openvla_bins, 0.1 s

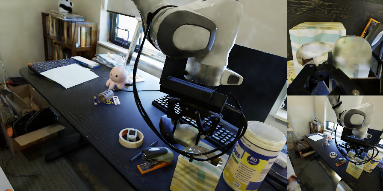R 118 113 526, -13 89 43, -82 -34 47, 63. Camera 483, 15 -89 -43

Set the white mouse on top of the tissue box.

132 130 127 128 127 128 69
